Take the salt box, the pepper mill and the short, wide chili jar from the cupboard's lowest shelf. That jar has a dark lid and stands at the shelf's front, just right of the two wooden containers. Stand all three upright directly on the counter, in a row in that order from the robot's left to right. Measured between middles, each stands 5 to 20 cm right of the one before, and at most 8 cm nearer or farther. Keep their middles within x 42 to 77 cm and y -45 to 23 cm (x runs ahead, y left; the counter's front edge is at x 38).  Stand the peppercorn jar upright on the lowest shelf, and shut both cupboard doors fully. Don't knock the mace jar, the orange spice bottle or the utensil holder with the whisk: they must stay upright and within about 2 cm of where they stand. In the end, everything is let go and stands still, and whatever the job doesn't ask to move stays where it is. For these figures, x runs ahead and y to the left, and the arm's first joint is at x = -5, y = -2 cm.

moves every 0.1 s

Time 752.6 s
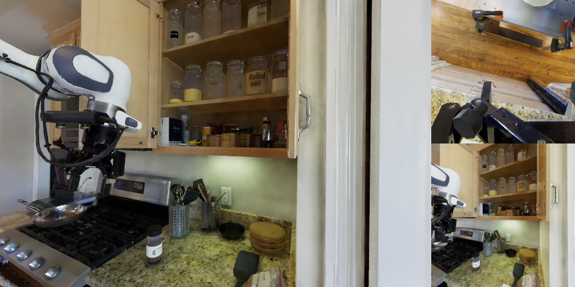C501 R430538355493597478402497519088e377465265

R502494514505500499500
R504488528510499499500
R505482541514499499500
R504482536512499500500
R504480538513498500500
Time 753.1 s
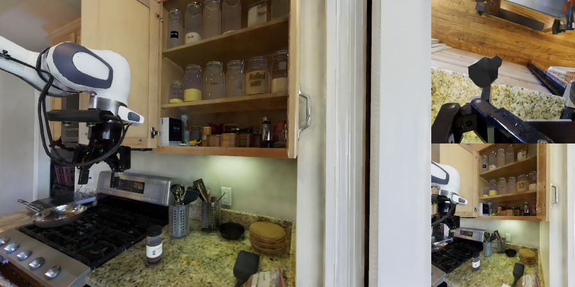C501 R431535362496599488402498518088e377465265

R506479542514498500500
R506477548516498500500
R505481539512498501500
R505481540513498501500
R506480543514498500500
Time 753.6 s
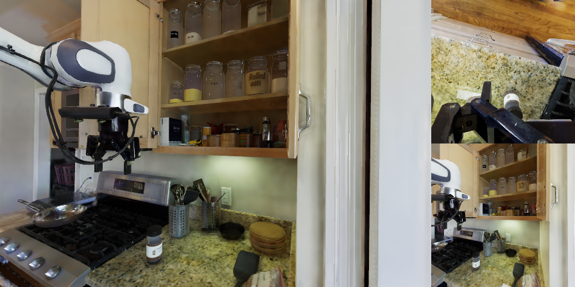C501 R433529377498600506401497516088e379464266

R507478548516498500500
R506481538512498500500
R506480539512497500500
R506479543514497500500
R507477548516497500500
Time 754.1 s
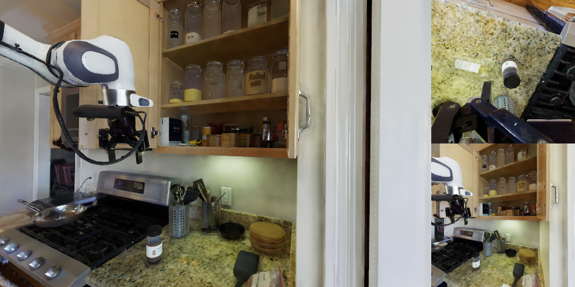C501 R435522391500597523401496514088e381463268

R505481539512498501500
R506481539512498500500
R507479543514497500500
R507477548516497500500
R506482539512497500500
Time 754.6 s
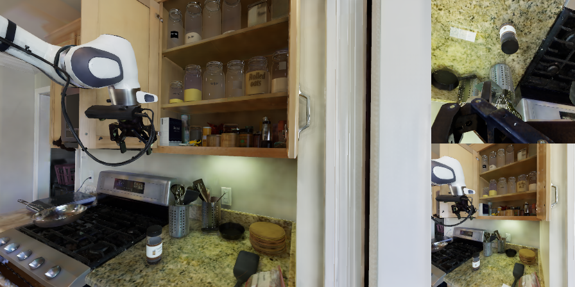C501 R437516404500592538401495512088e384462271

R506481540512497500500
R507480543513497499500
R507477548516497499500
R506481539512498500500
R507481540512498500500
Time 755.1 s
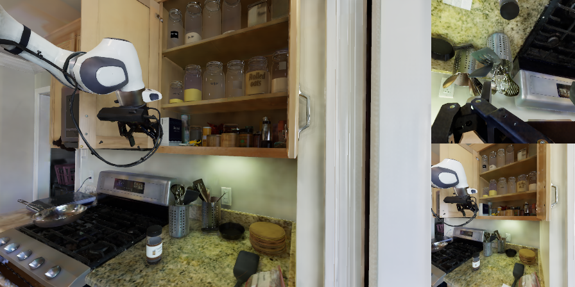C501 R439510418501584554401495509088e387460275

R508479543514497499500
R508476549516497499500
R507482540512497499500
R507482541512498499500
R508480544513498498500
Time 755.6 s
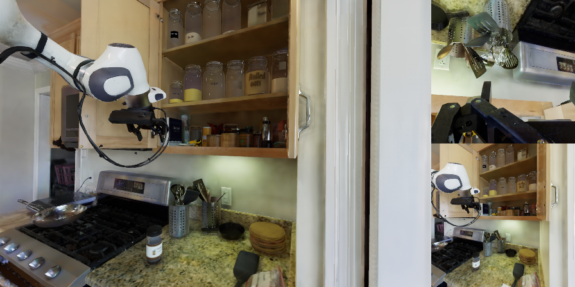C501 R441504432501574567400495507088e391459281

R509476549516497498500
R508481540512498499500
R509481541512498498500
R509479544514498498500
R509476549516498498500
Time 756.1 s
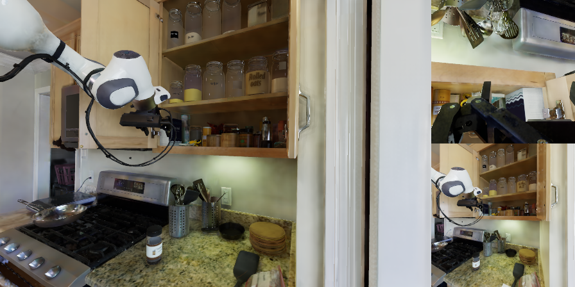C501 R442497445501561579400495504088e395458288

R508481541512498498500
R509481543512498497500
R510479545514498497500
R511476550516498497500
R510480542512499497500
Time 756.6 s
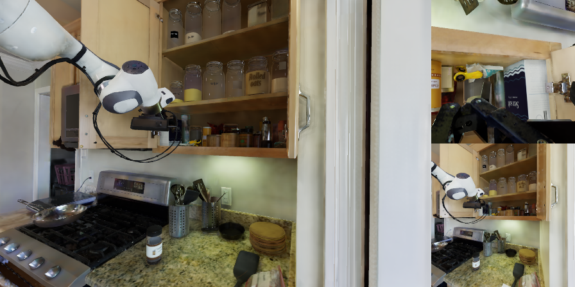C501 R444491457499549587400495501088e398458297

R510481542512500496500
R509480540511500496500
R509480538511500497500
R509482535510500497500
R509484530509500497500
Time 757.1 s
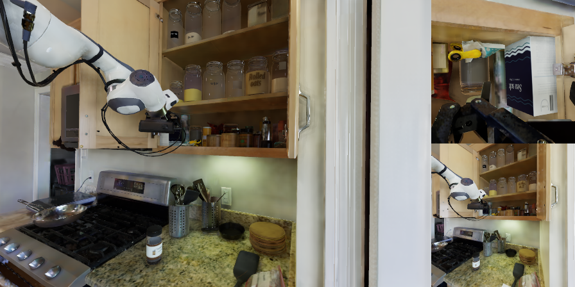C501 R446486469498537593400496500088e399458307

R508486526508500496500
R506488522506500497500
R505488520505500497500
R504489518505500498500
R504490517505500498500
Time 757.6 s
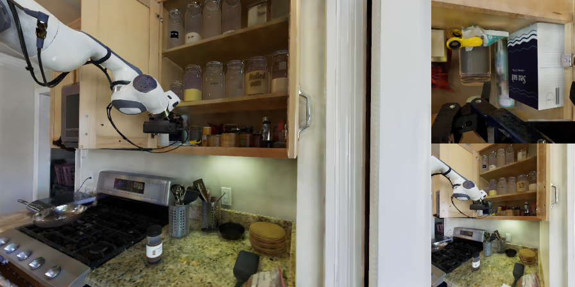C501 R447484475499530595400498500088e398459314

R504490516505499498500
R504491515504499498500
R503492512503499498500
R501494510502499498500
R501494508
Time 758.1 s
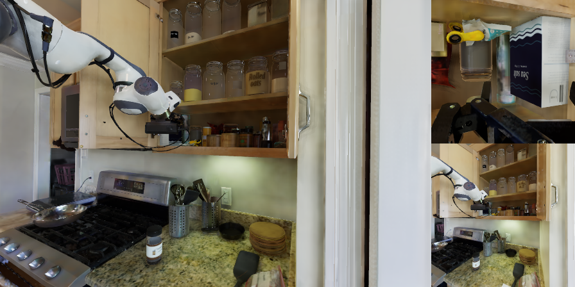C501 R448483478500528596400499500088e398460316

R501495507
R501495506
R501495506
R500496505
R500497504
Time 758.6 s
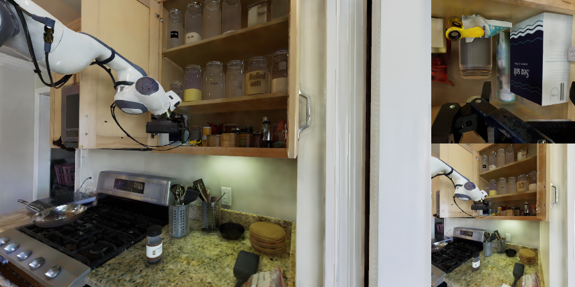C501 R448482479500527596400500500088e398460317

R500499502
hold
hold
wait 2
R496504513
R493508528
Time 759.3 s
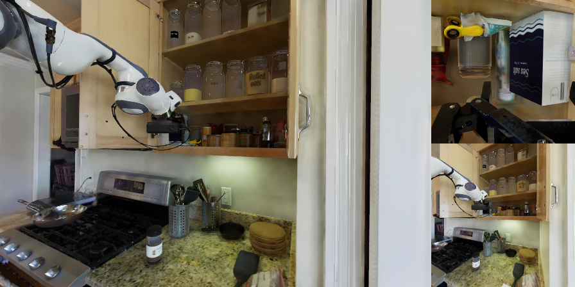C501 R448481480499526597400500499088e398461319

R494508528
R494511536
R495511539
R497508534
R498508533
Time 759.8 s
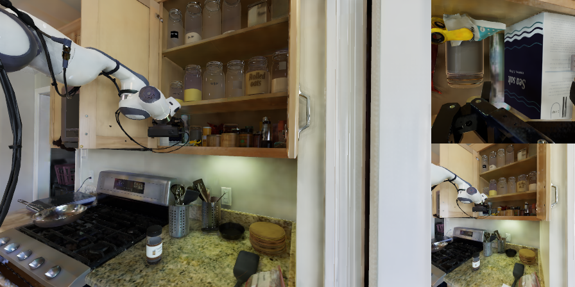C501 R444485492498527596400502498088e396464329

R498506529
R499505526
R500503523
R501502518501501503500
R502502515501501503500
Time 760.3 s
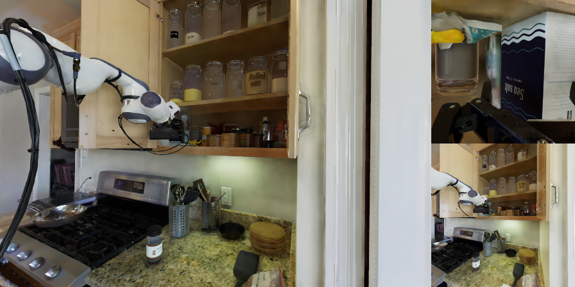C501 R442487500499526596400502498088e395468337

R503502513500501503500
R503502512
R503502512
R503502512
R503502509
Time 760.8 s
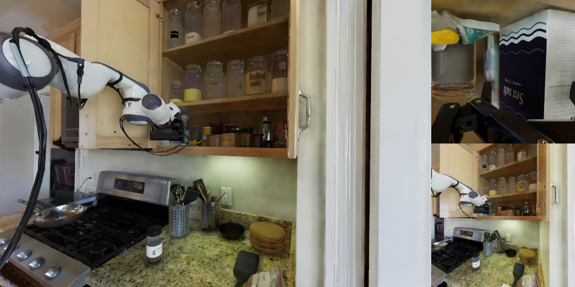C501 R442488503498526597400502498088e394470340

R504502506
R505501504
R505500502
R505500501
R505500501
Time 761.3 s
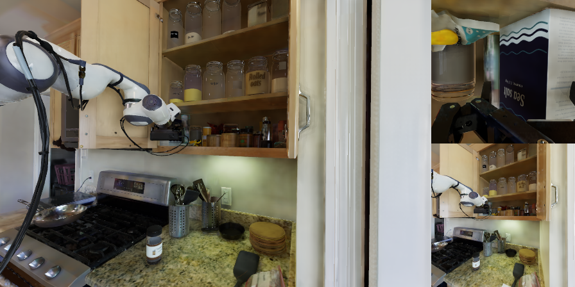C501 R442488504498526597400501498088e394471342

R504501501
R502501501
hold
hold
hold
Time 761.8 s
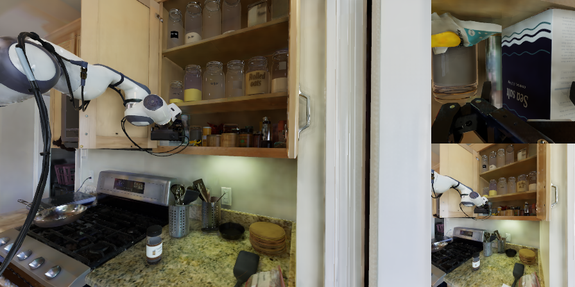C501 R443489505499527596400500499088e395471342

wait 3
R507500503
R513500507
R519500511
R521501514
R523501515
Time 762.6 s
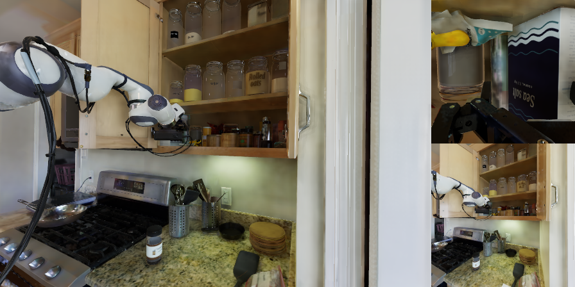C501 R447488507498527596400500498088e396473344

R523501516
R518501514
R516500513
R514500513
R514499512
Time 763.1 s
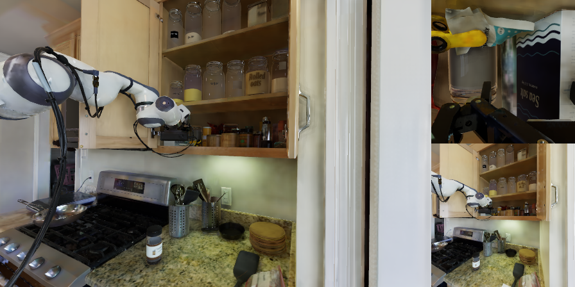C501 R453489510498527596400499499088e399476349

R511499510
R511499509
R510499509
R510499509
R511499509
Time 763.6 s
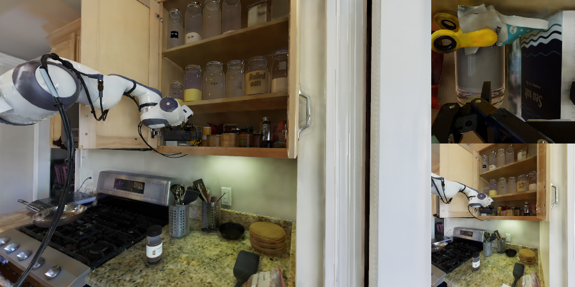C501 R456489512499527596400499499088e400479352

R509499508
R507499507
R504499505
R502499504
R501499503
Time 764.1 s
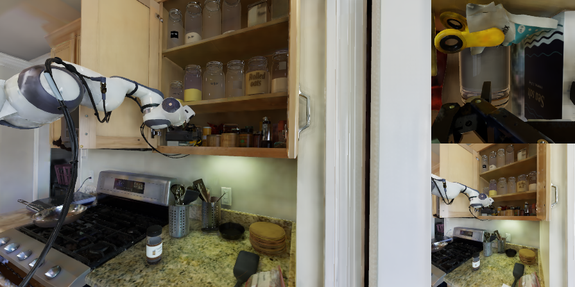C501 R458489513499527596400499499088e401481353

R501499503
R501499502
hold
hold
hold
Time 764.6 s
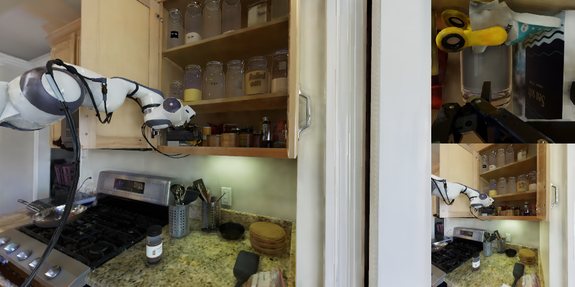C501 R459489514499527596400500499088e402481354

hold
hold
R498500500
R501500502
R503500503
R505500505
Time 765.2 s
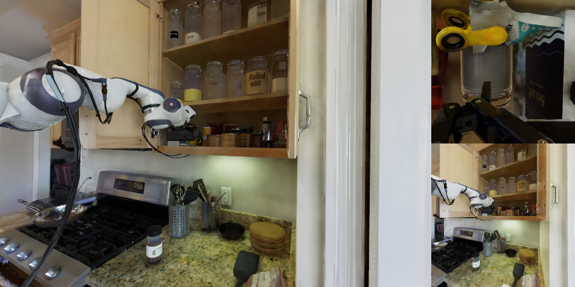C501 R459489514499527596400500499088e402482355

R507500506
R509500507
R510500507
R509501505
R507501503
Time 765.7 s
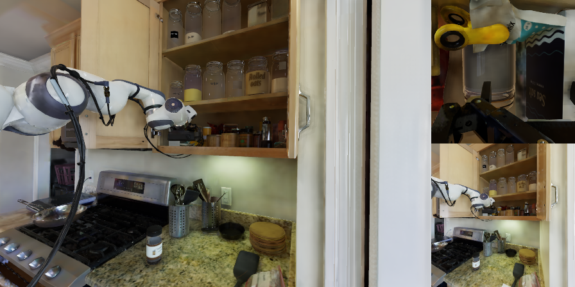C501 R460489516499527596400500499088e402484356

R506501502
R505500501
R505500501
R505500500
R504500500
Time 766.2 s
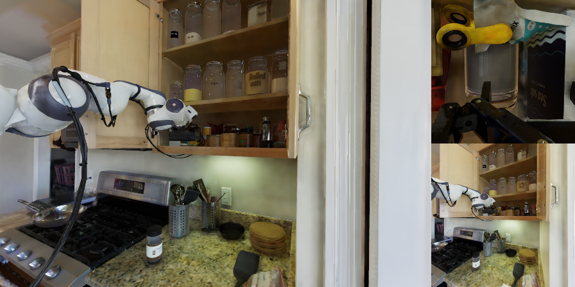C501 R461489517499527596400500499088e403485357

R502500500
hold
hold
hold
hold
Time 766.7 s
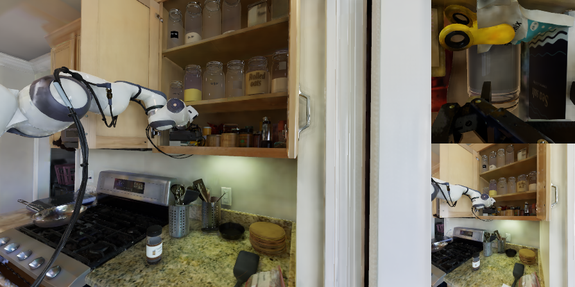C501 R462489517499527596400500499088e403484357

R491495488
R483489476501501500500
R480487471
R465479469
R452474470499502499500
R451477473
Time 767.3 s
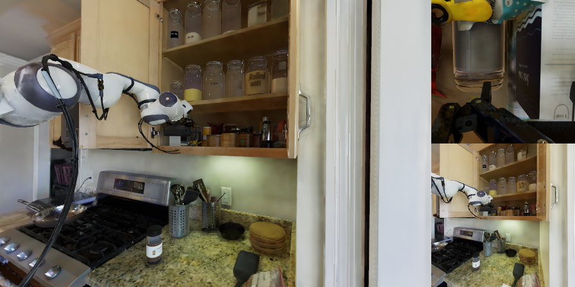C501 R453480513499525597400501499088e400479352

R455482475
R472494478
R488503481498502501500
R499508483498502501500
R502509485498502501500
